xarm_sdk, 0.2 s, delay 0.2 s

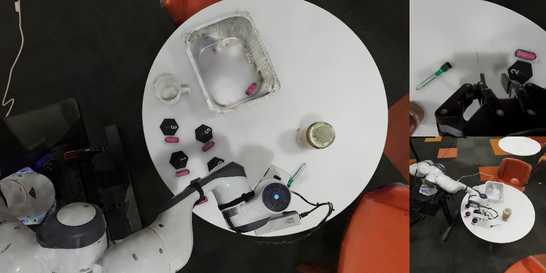R 710 -212 80, 2 -8 -100, -100 3 -2, 37. Camera 564 -71 1207, 2 9 -100, 96 -28 0
arm.set_servo_cartesian([710.3, -212.1, 79.9, -178.9, -4.7, -91.7])
arm.set_gripper_position(359)

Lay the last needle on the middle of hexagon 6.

arm.set_servo_cartesian([731.9, -242.5, 61.9, -180.4, -3.3, -80.2])
arm.set_gripper_position(352)
